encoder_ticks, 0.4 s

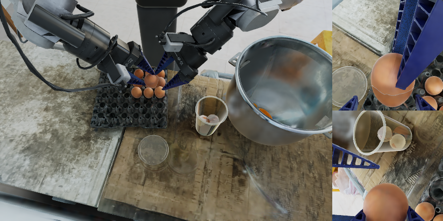R joints -73 -53 44 -82 -109 72 -72, 450 -31 262, 8 71 -70, 37 -68 -64, 38. L joints -61 57 -40 -106 85 55 102, 448 4 253, 29 -71 -64, -92 -38 0, 58. Camera 820 17 783, -46 0 -89, 0 100 0
1215,1448,2549,1121,807,2862,1230,38,1353,2692,1588,843,3014,2677,3204,58

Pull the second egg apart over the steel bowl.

1215,1448,2549,1121,807,2862,1230,31,1341,2669,1565,853,2996,2669,3197,58
